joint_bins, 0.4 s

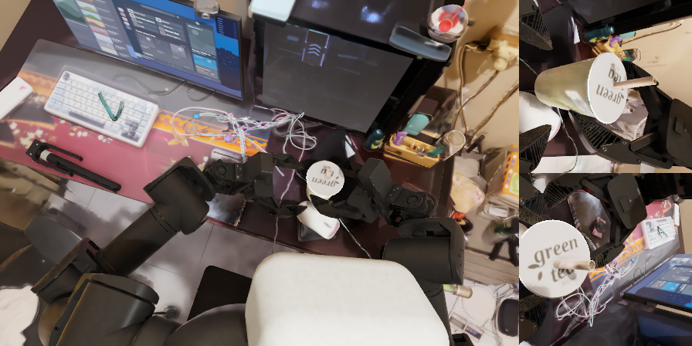R joints -7 -16 24 -126 24 56 67, 401 6 170, 26 72 -65, 94 -34 0, 80. L joints 3 34 -19 -118 9 28 -45, 388 30 135, 30 -83 -47, -94 -34 0, 92. Camera 104 65 1052, 30 9 -95, 30 -95 0

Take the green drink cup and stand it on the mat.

128 128 128 128 128 128 128 205 114 116 114 135 121 135 133 254
